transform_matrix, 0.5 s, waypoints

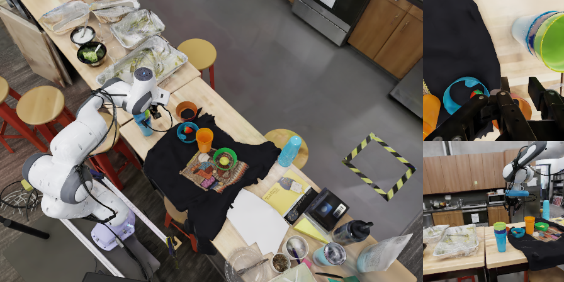R 442 142 259, 4 12 -99, 27 95 13, 29. Camera 19 -553 1449, 36 29 -89, 64 -77 1
matrix: -0.961 0.274 0.042 0.442 0.277 0.954 0.118 0.142 -0.008 0.125 -0.992 0.259; gripper: 0.029

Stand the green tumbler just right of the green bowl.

matrix: -0.957 0.289 0.033 0.417 0.291 0.950 0.115 0.192 0.002 0.119 -0.993 0.252; gripper: 0.030
